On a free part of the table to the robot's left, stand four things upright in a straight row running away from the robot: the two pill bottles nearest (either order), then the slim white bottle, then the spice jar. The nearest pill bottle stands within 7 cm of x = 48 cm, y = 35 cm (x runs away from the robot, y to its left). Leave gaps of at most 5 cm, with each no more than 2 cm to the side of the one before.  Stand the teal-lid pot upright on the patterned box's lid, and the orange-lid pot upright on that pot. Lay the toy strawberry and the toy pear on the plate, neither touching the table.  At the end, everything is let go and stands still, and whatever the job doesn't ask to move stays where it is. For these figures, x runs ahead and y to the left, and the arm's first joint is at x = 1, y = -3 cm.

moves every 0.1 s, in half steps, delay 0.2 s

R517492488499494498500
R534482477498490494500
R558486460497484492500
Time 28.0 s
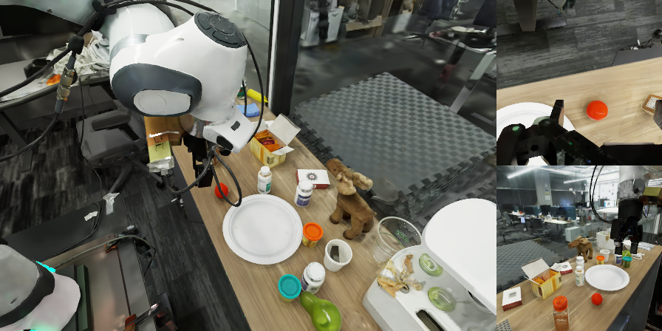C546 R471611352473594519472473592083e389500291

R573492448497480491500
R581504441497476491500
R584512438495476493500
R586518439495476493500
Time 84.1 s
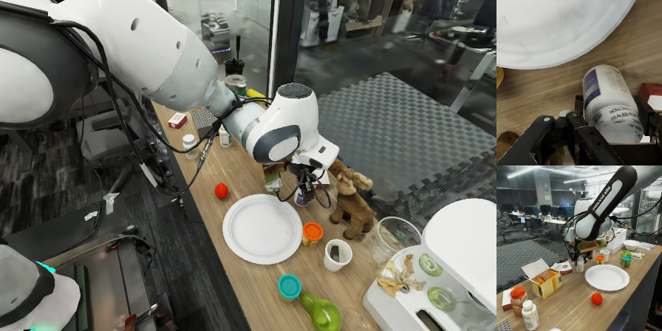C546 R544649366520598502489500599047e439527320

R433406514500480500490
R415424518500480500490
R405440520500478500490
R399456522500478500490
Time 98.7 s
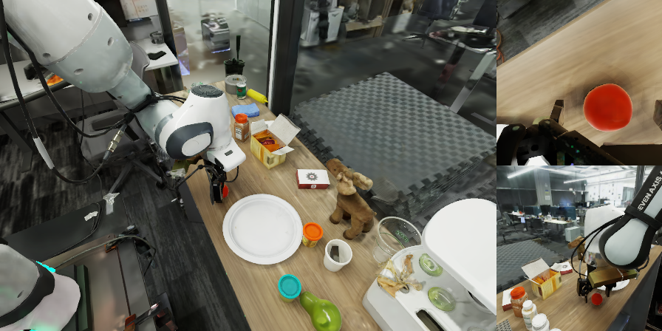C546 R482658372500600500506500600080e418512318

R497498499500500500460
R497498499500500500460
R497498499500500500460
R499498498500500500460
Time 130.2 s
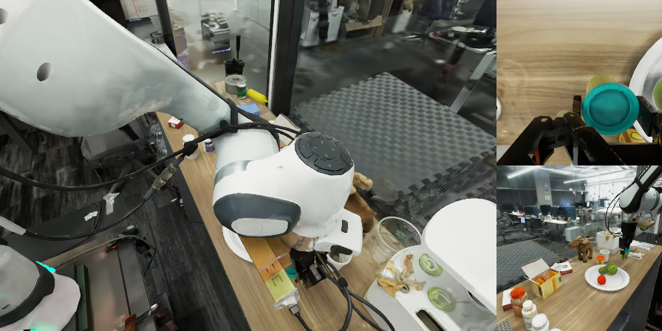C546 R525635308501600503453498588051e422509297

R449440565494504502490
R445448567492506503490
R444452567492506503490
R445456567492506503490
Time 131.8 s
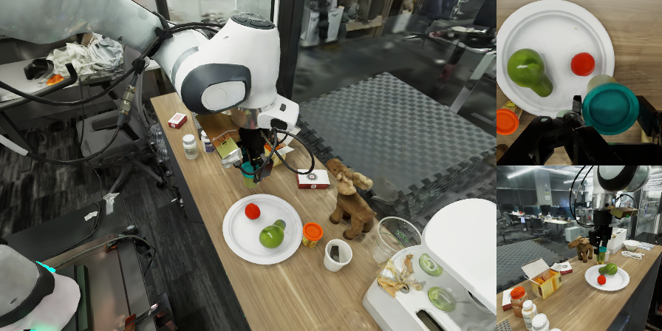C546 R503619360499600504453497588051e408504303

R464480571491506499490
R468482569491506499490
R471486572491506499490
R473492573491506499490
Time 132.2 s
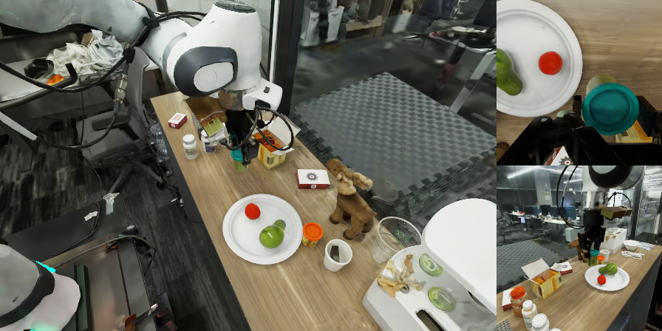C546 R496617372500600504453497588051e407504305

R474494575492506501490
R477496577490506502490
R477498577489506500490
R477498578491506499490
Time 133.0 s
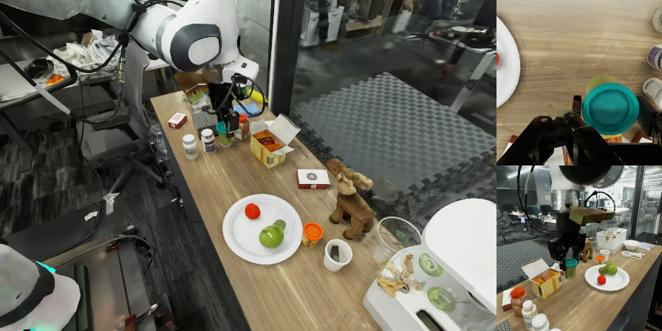C546 R485617399499600504452496588051e409507314

R480502580489508498490
R478504580489508498490
R479504582490508497490
R481506583490506497490
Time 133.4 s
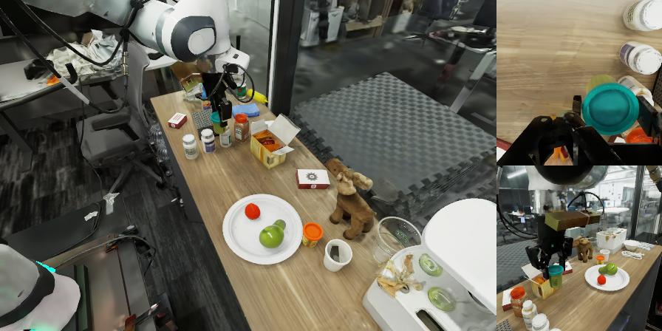C546 R479617412499600504452496588051e412510319

R483506581490506497490
R483508581490506497490
R483510583490508497490
R483514583490508497490
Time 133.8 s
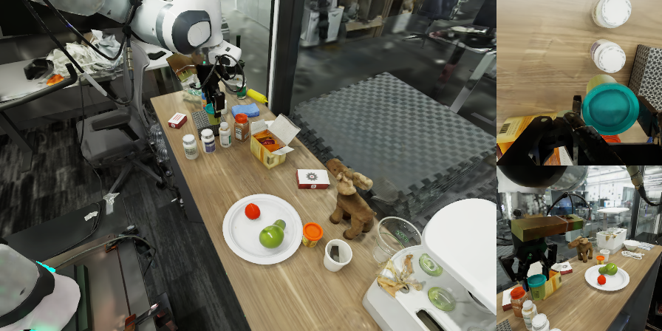C546 R473619425498600504452496588051e414514326

R483516583492508496490
R483520583492506495490
R485524582492506495490
R484530580490506495490
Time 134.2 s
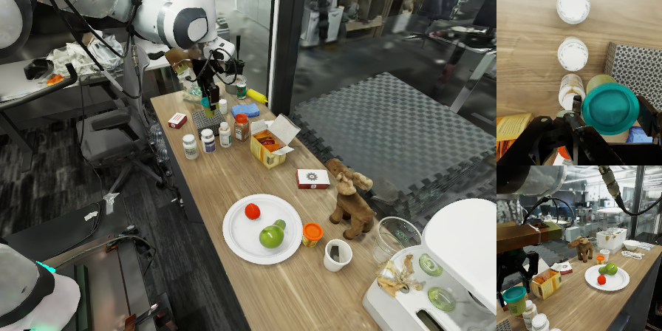C546 R468621438498600504452495588051e416519334

R487534575490508495490
R496528555492508495490
R504532541492508495490
R510534526492508495490
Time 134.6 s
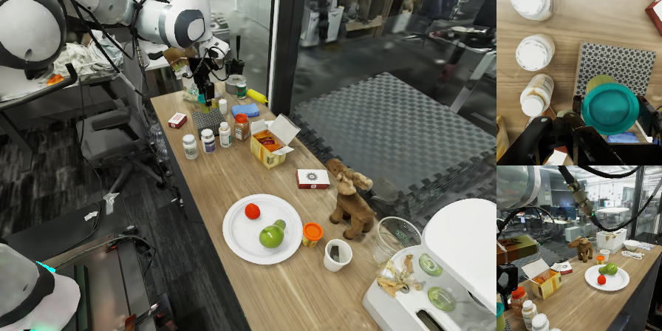C546 R463626450497600503452496588051e417526341

R511532519492506495490
R510530516492506495490
R509520512491506493490
R510516505493506492490
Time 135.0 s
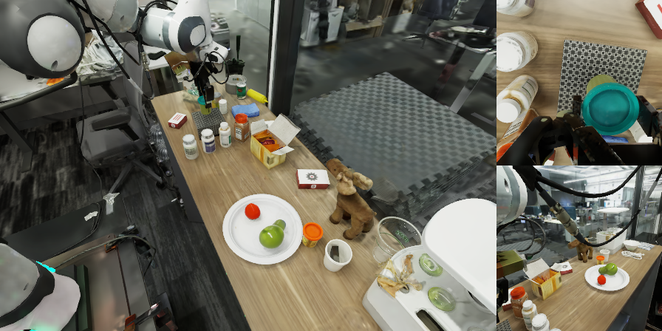C546 R462632454496600503452496588051e418530346

R511514500493506492490
R512514498493508492490
R514516497493508492490
R515518499495506491490
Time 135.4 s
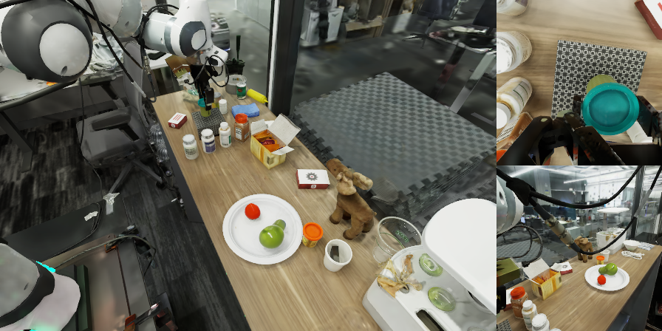C546 R462634455496600502452496588051e419533347

R515518499495506491490
R515512501495506491490
R516506503497506491490
R516502503497506491490
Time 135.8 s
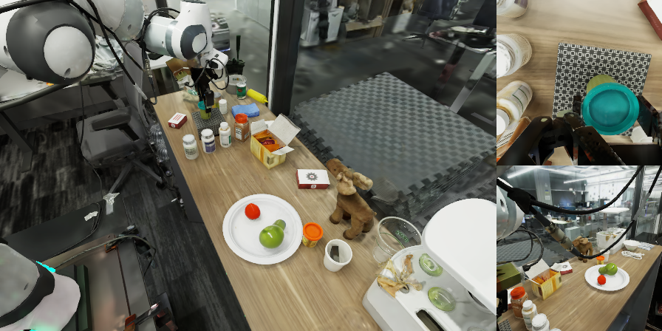C546 R462637454496600501453497588051e419534348

R516500503497506491490
R515500501497506491490
R515500501497506491490
R513502502497506492490
R509502501498504494490
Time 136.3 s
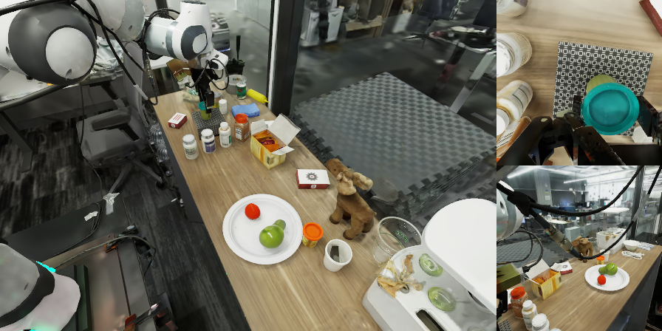C546 R463637455498600501453498588051e419534348

R506502500
hold
hold
hold
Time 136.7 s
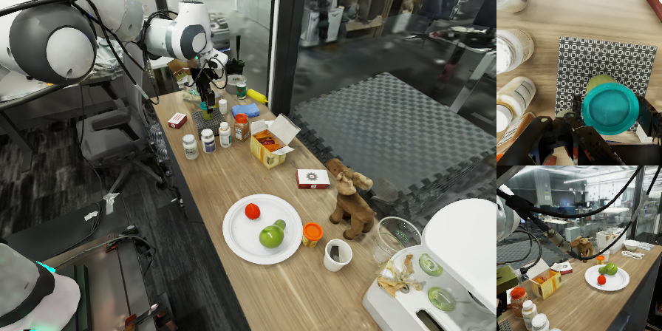C546 R464637455500600500455500589051e419534349

hold
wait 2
R497500499500500500532
R497500499500500500532
R497500499500500500532
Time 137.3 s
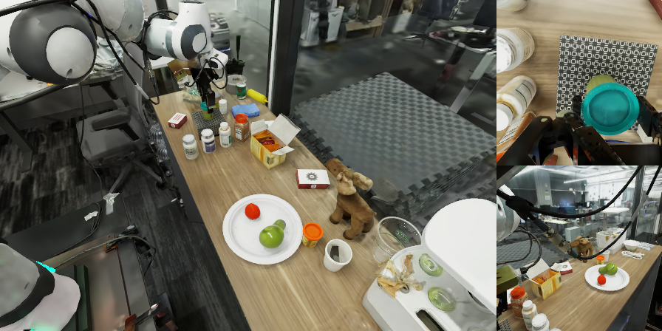C546 R464637455500600500455500589051e419534349

R497500499500500500524
R497500499500500500516
R497500499500500500507
hold
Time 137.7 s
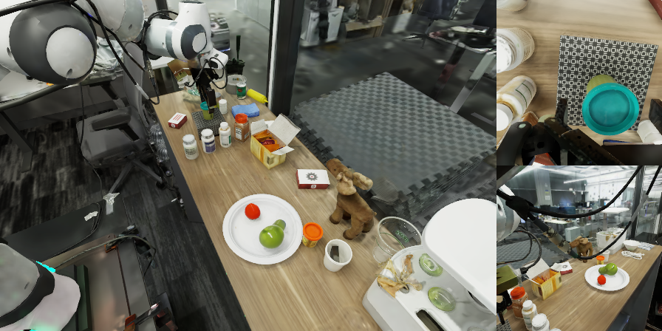C546 R464637455500600500455500589083e419534349

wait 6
R504478492
R509456484500504500500
R524448461499508498500
R537444438499510498500
R543454414497512499500
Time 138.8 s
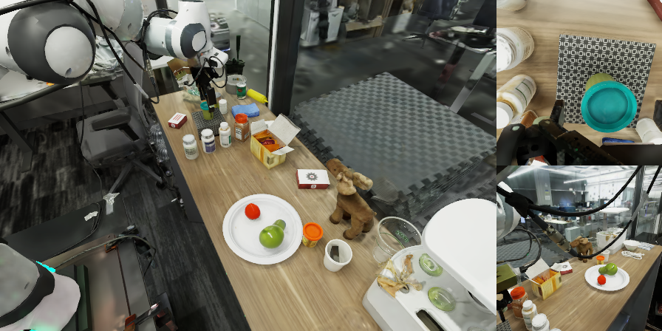C546 R465634455501600501456500590083e419533347

R545466401497514499500
R543476397497514499500
R540482400500514500500
R539486403502514499500
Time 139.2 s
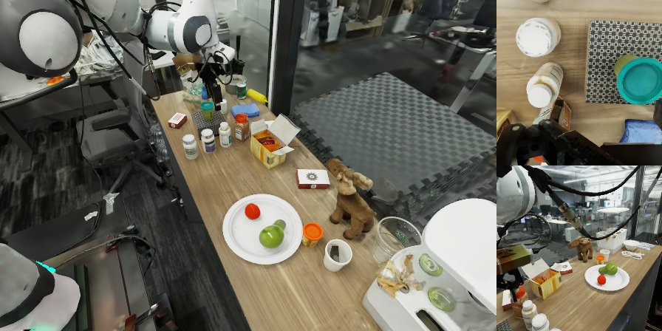C546 R474629445504600500462502593083e419528342

R538488405502514499500
R536490406502512499500
R535490409504512499500
R535492409504512499500
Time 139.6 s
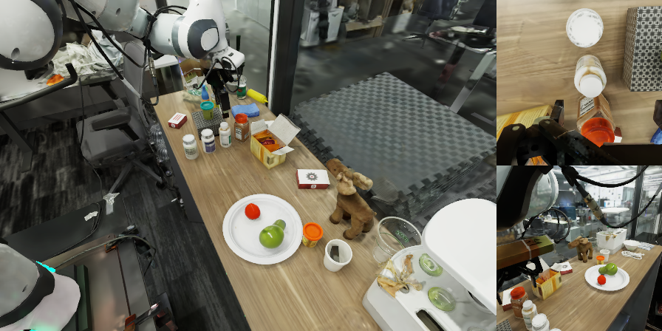C546 R482628432506600499469503595083e419522336

R537492410504512499500
R537494410504512499500
R538494412504512499500
R538494412504512499500
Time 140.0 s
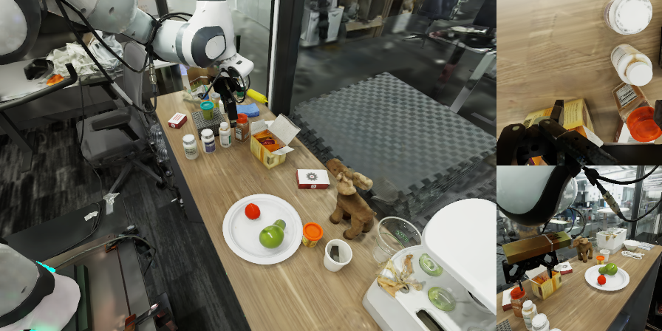C546 R490629419508600498475503597083e419518331

R539494414504512499500
R539494414504510499500
R539496415504510499500
R539496415504510499500
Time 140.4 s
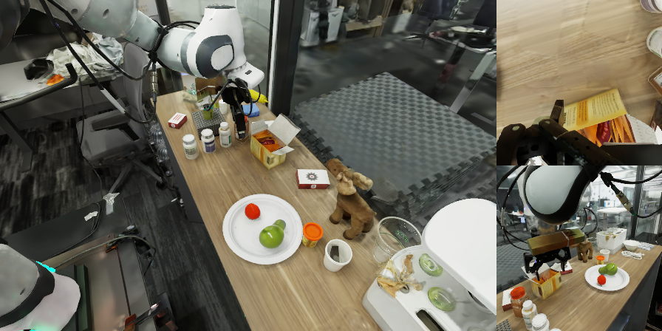C546 R498629407509600498483504599083e419516326

R539496415504508499500
R542496417504508499500
R542496417504506499500
R542498417503506497500
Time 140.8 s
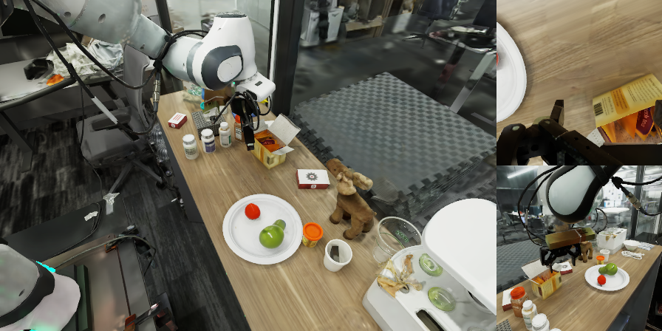C546 R505630395511599497491504600083e419514322

R543498419503506497500
R543498419503506497500
R543498419503506497500
R545498418503506497500
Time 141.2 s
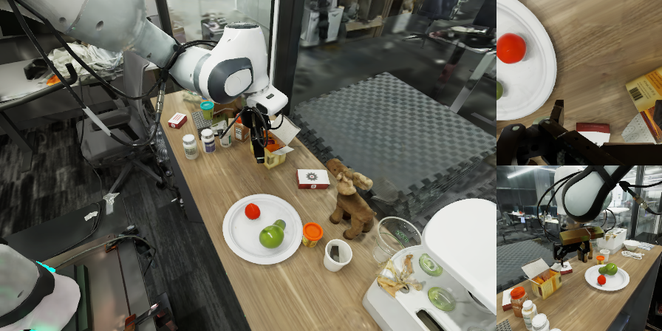C546 R513631383513599497498503600083e420513319

R545500418503506497500
R545500420503506497500
R545502420503506497500
R546502422503506497500
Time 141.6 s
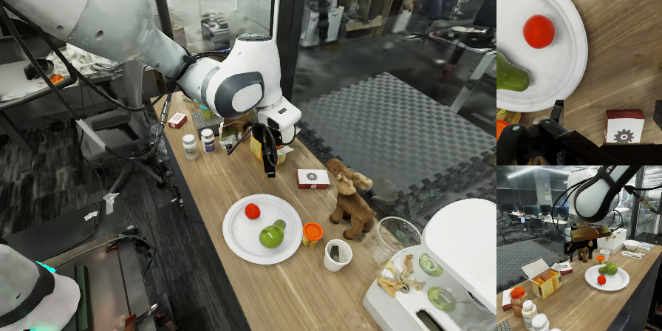C546 R521632370515599496505503600083e422513316

R546504422503504497500
R549508423503504497500
R549512425503506497500
R552516426503506497500
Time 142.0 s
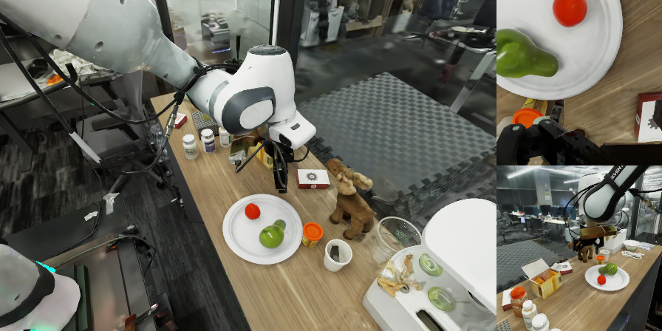C546 R528633358517598496511503599083e424513314

R552522428504506499500
R553526430504506499500
R553528436504506499500
R544522456
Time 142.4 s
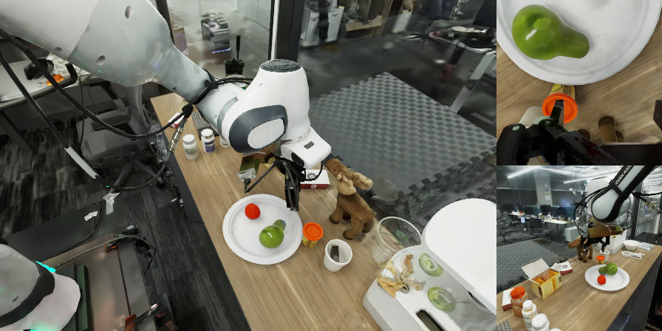C546 R535635346518598494517502598083e426514312

R541522466504502499500
R540520475504502499500
R539520477
R537520480504500499500
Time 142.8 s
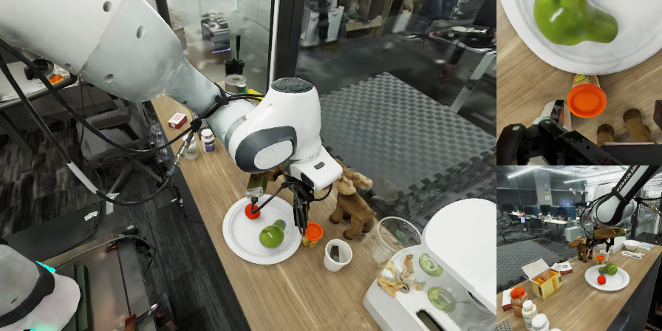C546 R539639338519598494522502598083e429516311

R533516486
R529516492
R526516495
R524516496
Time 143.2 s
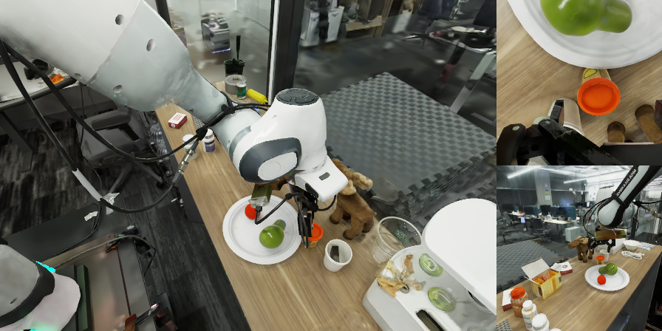C546 R541641334520598493524502597083e431517311

R524518496504498501500
R524518496
R524516496
R523512498
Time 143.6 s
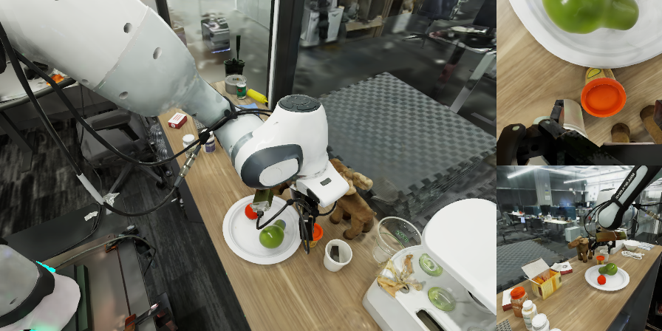C546 R542644333520598494525501597083e433518311

R520506501
R518502504
R518500504
R518500504
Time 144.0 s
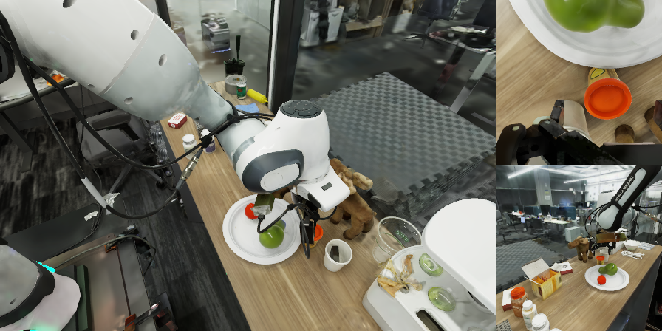C546 R543645333520598494525501597083e434519311

R516502503
R510504503
R505504502
hold
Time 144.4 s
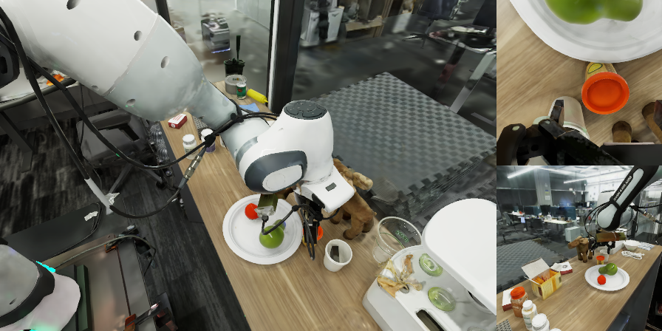C546 R545645333520598495523500597083e434520311

hold
R496498501
R496498499
R496498499
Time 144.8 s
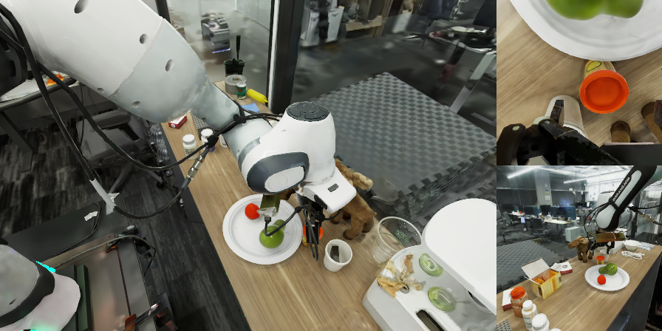C546 R545645333520598496523500597083e435520311

R496498499
R496498499
R496498499
R496498499
R495510498
R495518498
R495526498
R495524498
R497526499
R500524500
R503524501
